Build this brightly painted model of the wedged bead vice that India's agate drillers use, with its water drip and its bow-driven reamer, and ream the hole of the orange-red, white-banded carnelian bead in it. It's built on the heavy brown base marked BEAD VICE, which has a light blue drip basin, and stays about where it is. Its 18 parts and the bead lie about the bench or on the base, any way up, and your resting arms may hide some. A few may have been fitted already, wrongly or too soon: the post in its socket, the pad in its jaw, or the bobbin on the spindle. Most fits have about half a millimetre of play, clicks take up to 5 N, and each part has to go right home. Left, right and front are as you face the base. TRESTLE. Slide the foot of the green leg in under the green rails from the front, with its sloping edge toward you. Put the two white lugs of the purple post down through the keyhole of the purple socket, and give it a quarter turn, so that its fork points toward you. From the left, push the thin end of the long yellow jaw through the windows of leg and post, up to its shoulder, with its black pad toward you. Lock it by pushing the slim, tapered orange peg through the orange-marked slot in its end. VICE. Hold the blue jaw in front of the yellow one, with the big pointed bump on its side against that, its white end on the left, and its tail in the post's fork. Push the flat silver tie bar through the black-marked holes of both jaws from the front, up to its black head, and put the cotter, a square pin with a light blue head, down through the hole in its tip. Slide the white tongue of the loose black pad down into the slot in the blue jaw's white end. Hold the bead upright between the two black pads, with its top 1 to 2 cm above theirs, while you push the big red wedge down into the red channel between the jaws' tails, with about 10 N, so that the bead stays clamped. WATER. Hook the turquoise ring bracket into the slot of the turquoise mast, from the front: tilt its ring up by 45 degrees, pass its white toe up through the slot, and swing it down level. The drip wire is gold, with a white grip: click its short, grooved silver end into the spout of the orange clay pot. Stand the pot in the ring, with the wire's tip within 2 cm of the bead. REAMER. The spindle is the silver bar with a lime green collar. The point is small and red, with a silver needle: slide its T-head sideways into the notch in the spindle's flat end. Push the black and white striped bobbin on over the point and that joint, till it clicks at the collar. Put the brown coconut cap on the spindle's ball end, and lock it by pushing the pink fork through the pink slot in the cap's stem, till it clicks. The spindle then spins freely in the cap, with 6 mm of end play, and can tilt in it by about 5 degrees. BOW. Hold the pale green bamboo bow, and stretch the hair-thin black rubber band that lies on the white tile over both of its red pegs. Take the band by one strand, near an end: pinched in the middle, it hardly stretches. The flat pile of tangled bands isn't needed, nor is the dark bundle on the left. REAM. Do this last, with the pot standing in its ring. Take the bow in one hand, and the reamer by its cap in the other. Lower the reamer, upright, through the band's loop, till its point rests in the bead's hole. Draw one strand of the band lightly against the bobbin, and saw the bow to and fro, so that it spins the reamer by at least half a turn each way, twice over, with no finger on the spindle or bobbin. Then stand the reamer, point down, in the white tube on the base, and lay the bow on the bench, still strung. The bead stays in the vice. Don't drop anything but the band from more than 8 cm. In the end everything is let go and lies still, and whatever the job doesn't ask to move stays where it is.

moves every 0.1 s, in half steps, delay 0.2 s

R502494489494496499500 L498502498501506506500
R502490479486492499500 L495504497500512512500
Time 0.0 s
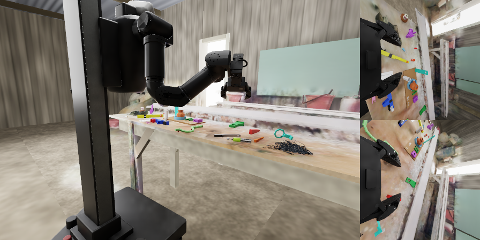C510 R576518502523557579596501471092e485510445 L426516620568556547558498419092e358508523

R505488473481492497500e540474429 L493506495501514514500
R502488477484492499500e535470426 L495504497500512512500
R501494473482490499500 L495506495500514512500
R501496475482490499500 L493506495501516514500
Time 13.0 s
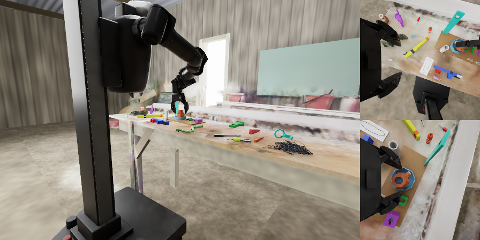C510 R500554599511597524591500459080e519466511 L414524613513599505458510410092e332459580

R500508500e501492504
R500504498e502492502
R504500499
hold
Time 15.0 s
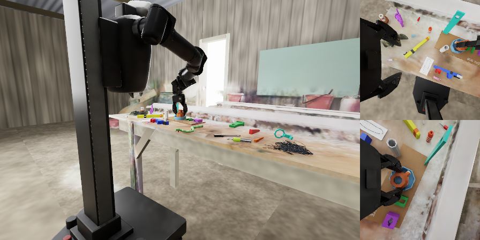C510 R500555599511597523591500459058e519466511 L414524613513599505458510410092e332459580

R501468504
R501470504
R500470502
R500468502
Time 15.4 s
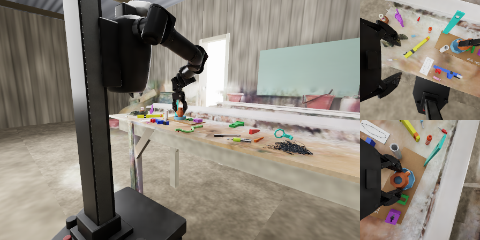C510 R500550599511597523591500459058e521464511 L414524613513599505458510410092e332459580

R500470502
R503482504
R503492504
hold
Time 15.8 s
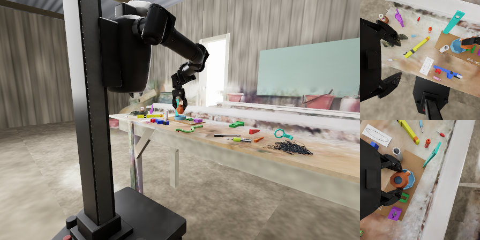C510 R500545599511597523591500459058e522462511 L414524612513599505458510410092e332459580

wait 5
R503498504502500502490e502500498
R511494516509502502490e507500493
R525490534516504501490e512500488
R538482550525504501490e517500483
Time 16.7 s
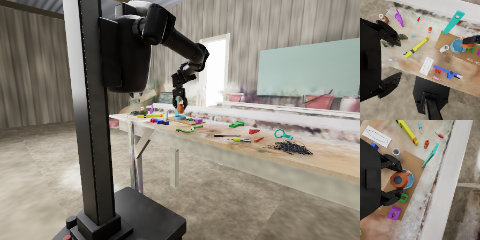C510 R501544600510596525591501459058e523462510 L414524612513599505458510410092e332459580

R550468562533504502490e524500475
R562452572539504501490e527498471
R570436579545500500490e529498468
R576416581550496497490e531496462
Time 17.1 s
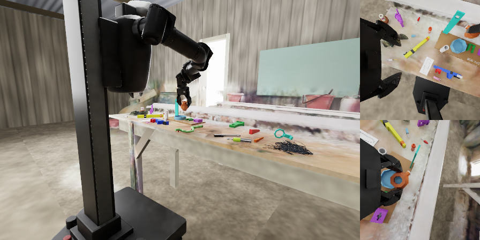C510 R510538612510589544590511458058e527462506 L414524612513599505458510410092e332459580

R581396576553492492490e533496457
R576376567555486490490e534494455
R567360553556482485490e534494451
R558348536555476480490e531494449
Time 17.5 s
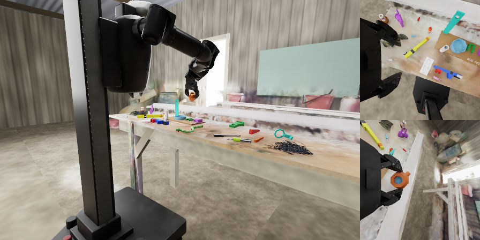C510 R526519629510566575593522469058e533461498 L414524612513599505458510410092e332459580

R537348515551470476490e529492450
R524352498546470473490e527490450
R508364480541468468490e523490451
R492382467534466465490e520492454
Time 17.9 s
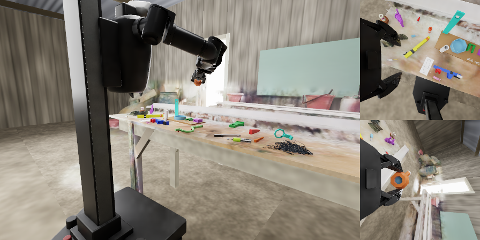C510 R536487636500531595599514496058e539459488 L414524612513599505458510410092e332459580

R484404458528468466490e516492456
R479424455522470467490e513492461
R477446455516472468490e512492467
R478462459511478473490e509494472
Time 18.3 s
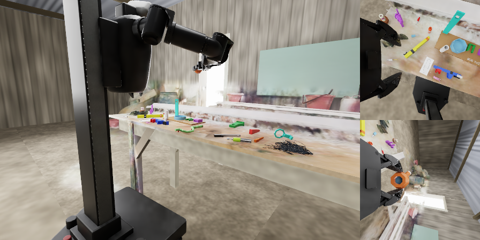C510 R534464629481510598597487520058e544457479 L414524612513599505458510410092e332459580

R484478468507484480490e506496479
R488486482504490489490e504498487
R495496493e501500496
R496498499
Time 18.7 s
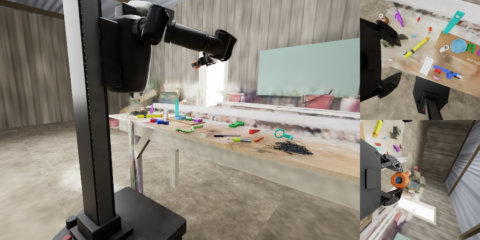C510 R530456622468508594589469533058e545456474 L414524612513599505458510410092e332459580

hold
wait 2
R497504496e500502498
R496518489500494492490e500504492
R495540474498488480490e501504486
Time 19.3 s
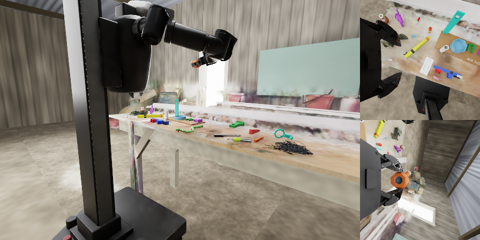C510 R530456621467508594589468533058e545456473 L414524612513599505458510410092e332459580

R497566460495484472490e502506477
R494590444491480465490e502508469
R492618426486474460490e504508465
R491644406479468455490e503506463
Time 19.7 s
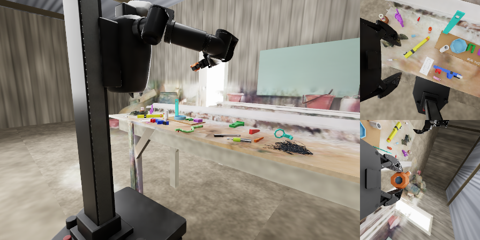C510 R528465615459515590578454543058e546456470 L414524612513599505458510410092e332459580

R496670383472464450490e501506459
R504686359466460449490e500506457
R516696334460458449490e500506457
R530694313454456450490e498504458
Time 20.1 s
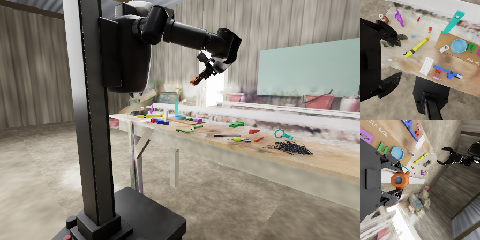C510 R526495593448545573544440567058e546458462 L414524612513599505458510410092e332459580

R544682299451458454490e499502460
R555660292449460457490e497502462
R561634293448464461490e497500464
R560602312453468468490e496500470
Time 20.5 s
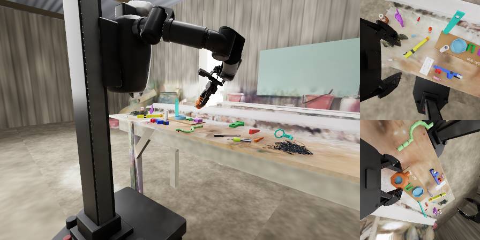C510 R533534554454582534497460592058e546458454 L414524612513599505458510410092e332459580

R555574337461474475490e497500474
R542548378470482481490e498498480
R525526428482490489490e498498488
R507510472493496497490e499500496
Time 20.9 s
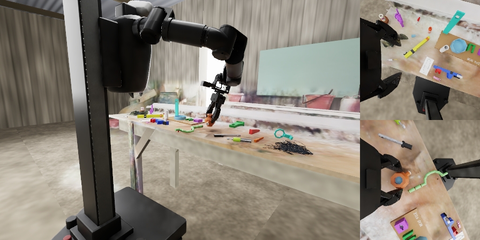C510 R545553517471596497470494595058e545458448 L414524612513599505458510410092e332459580

R500504492
R499502496
R499502496
R499502496
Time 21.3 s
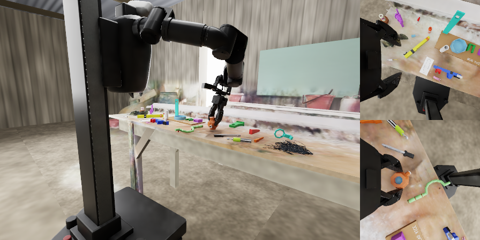C510 R547555512474596492467499594058e545458447 L414524612513599505458510410092e332459580

R499502496
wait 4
R498504500
R498508500
R498510500
R498506500
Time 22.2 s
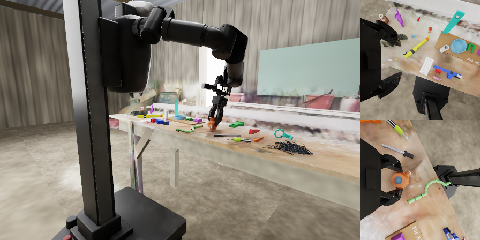C510 R547555511474596492467499595058e545458447 L414524612513599505458510410092e332459580

R498506500
R498506500500498502490
R496508501
R498506502
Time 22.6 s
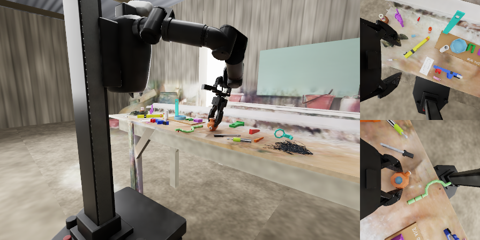C510 R547557511474596492467499594058e545458447 L414524612513599505458510410092e332459580

hold
hold
hold
hold
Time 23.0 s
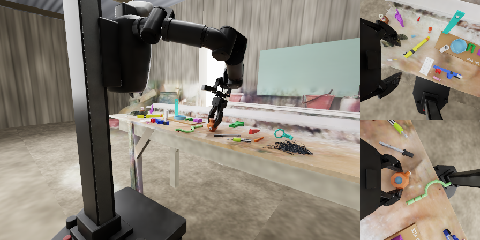C510 R547558511473596491467499594058e545459448 L414524612513599505458510410092e332459580

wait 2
R500500500500500500517
R500500500500500500517
R500500500500500500514
R500500500500500500506
hold
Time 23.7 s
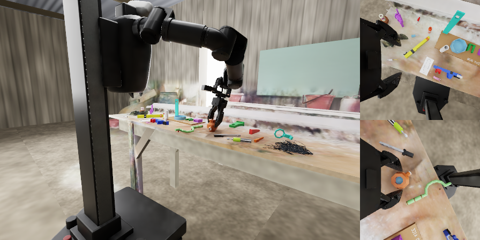C510 R547558511473596491467499594070e545459448 L414524612513599505458510410092e332459580

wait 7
R507478503e501492496
R520436507e504478491
R524422510e506472489
R518454509e503484493
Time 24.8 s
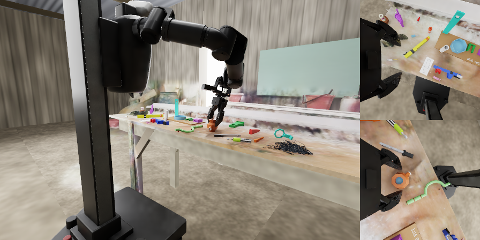C510 R547555511473596490466500594073e545458448 L414524612513599505458510410092e332459580

R505488503
hold
hold
hold
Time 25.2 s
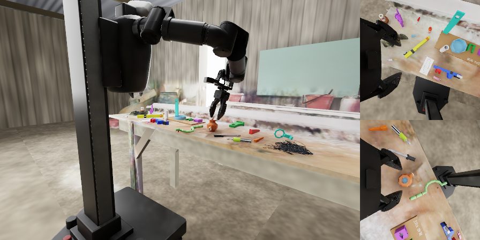C510 R549547512473596491466499594073e546455447 L414524612513599505458510410092e332459580

R505502503502500498500e500498500
R516512511504498491500e501496506
R533524524507494482500e505494513
R545532536512490475500e506492521
R557534546515486471500e506486523
R570528550518480468500e507484527
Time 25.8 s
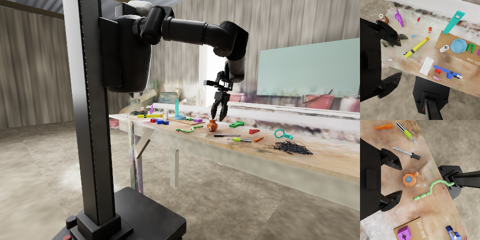C510 R554551516482598495464498593073e546455448 L414524612513599505458510410092e332459580

R575520555520474468500e507480527
R577512555518472468500e507478527
R571504554516470468500e505478528
R562496549515468473500e504478524
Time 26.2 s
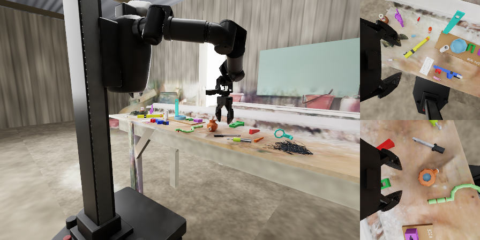C510 R569557527505599509448495585073e548451453 L414524612513599505458510410092e332459580

R548492540510470478500e504480520
R538490529507478484500e503484516
R524492518504488491500e502490510
R513496504501496496500e501494504
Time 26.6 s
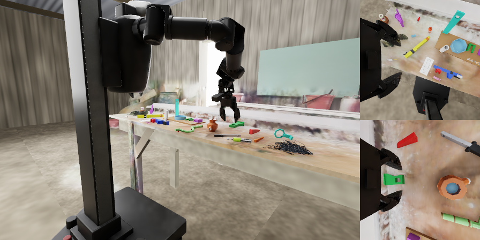C510 R581556536520596521430498572073e549448457 L414524612513599505458510410092e332459580

hold
hold
hold
hold
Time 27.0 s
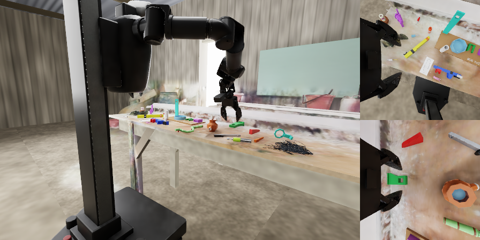C510 R583556537521595523428500569073e549446458 L414524612513599505458510410092e332459580

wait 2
R500506502500500500489
R503510504500500500488
R504514501500500500491
R504514499
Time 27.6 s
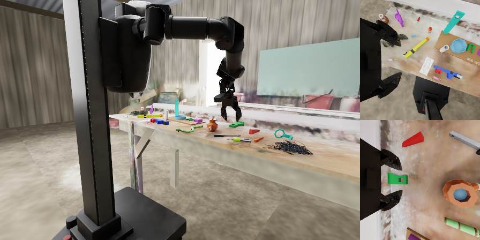C510 R583556538522595524428499569069e549446459 L414524612513599505458510410092e332459580

R504514497
R504512499
R504512497
R502510500
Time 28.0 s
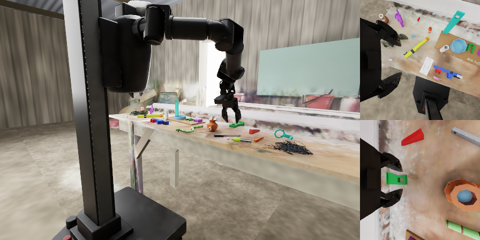C510 R584558538522595524428499569063e549447460 L414524612513599505458510410092e332459580

R502510498
R502510500
R502510500
R502510500
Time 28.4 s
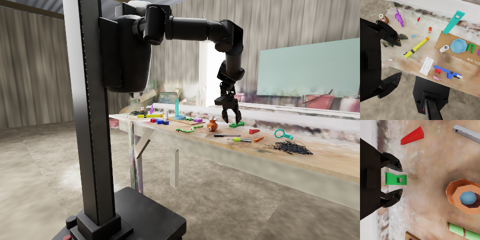C510 R584560539522595524428499569063e548448461 L414524612513599505458510410092e332459580

R502510500
R502512498
R502512500
R502512500
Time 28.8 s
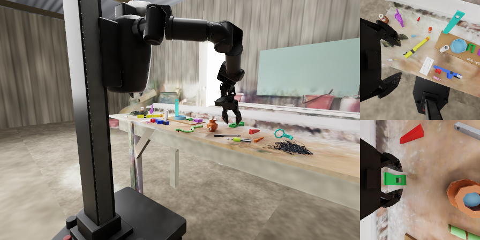C510 R585561539522595524428499569063e548449462 L414524612513599505458510410092e332459580

R502506498
R501504496
hold
hold
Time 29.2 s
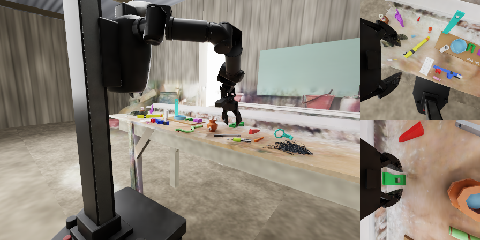C510 R585563539522595524428499569063e548450463 L414524612513599505458510410092e332459580

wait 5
R500500500500500500463
R500500500500500500463
R500500500500500500471
R500500500500500500487
R500500500500500500487
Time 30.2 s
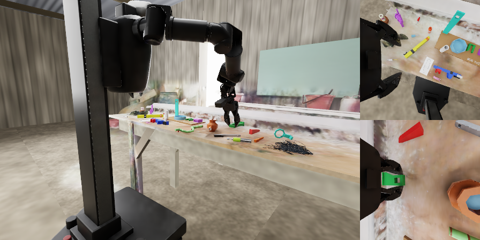C510 R585563539522595524428499569039e548450463 L414524612513599505458510410092e332459580

R500500500500500500487
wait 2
R500488500
R500476500
R501466504
R501476508
R501476508
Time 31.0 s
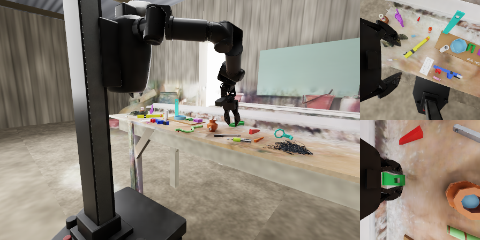C510 R585561538521595523428500569039e548449462 L414524612513599505458510410092e332459580

R499472504
R501464506
R501476506
R501490506
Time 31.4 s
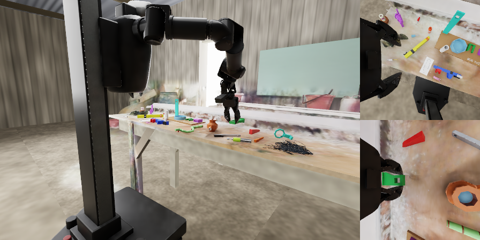C510 R585556538521595523428500569039e549447461 L414524612513599505458510410092e332459580

R499496504
R501496504
R501496504
R501496504
R501496504
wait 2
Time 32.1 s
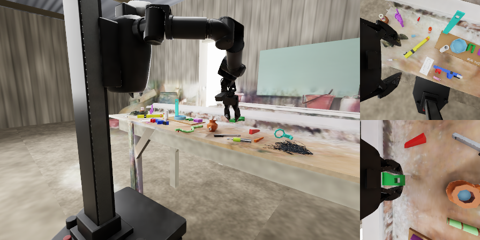C510 R585554539522595523428499569040e549446460 L414524612513599505458510410092e332459580

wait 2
R475500497504502511490e499500486
R416488487518504539490e498500447
R362456479534506565490e494498403
R350412479544508573490e484494381
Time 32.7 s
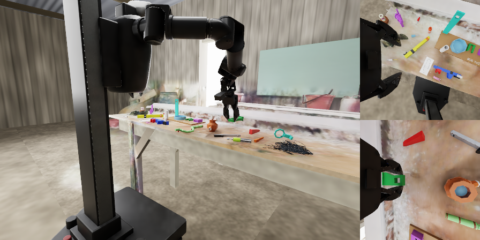C510 R580553539514595527429491569040e548445457 L414524612513599505458510410092e332459580

R371384485544508563490e477488390
R423406490532506539490e482488426
R470460493513502516490e490494469
R493494497
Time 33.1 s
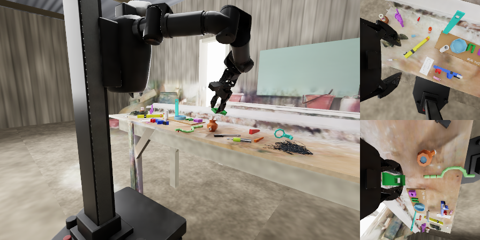C510 R552535536474581553447442562040e546444438 L414524612513599505458510410092e332459580

hold
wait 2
R486498511503500504490e501502504
R453490543511500514490e502510512
R408478582522502529490e504524524
